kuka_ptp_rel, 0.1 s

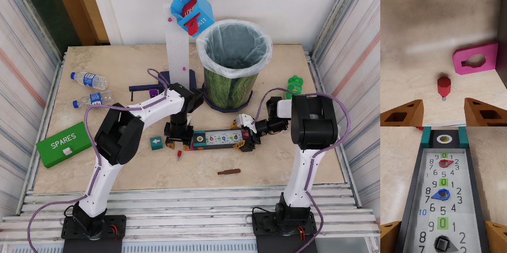R joints -2 121 63 -41 -59 -101, 314 -176 23, -5 85 -52, 100 5 -1, 68. L joints -41 131 104 -76 10 -32, 269 32 42, -28 3 -96, -16 -99 2, 32. Camera -168 -5 967, 49 0 -87, -2 -100 -1

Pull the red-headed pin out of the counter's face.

R: PTP_REL {A1 0.00, A2 0.03, A3 0.03, A4 -0.05, A5 0.00, A6 0.00}
R: GRIP(26.8)
L: PTP_REL {A1 -0.18, A2 -0.17, A3 -0.68, A4 0.65, A5 -0.24, A6 -0.21}
L: GRIP(32.2)
